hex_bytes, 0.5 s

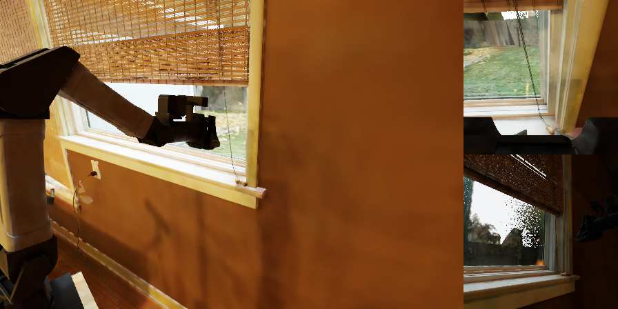R -64 215 733, 54 17 83, 84 2 -55, 43. Camera 398, 0 32 95, 100 0 0

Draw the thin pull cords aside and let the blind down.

7F37CB8AB8268737E9685
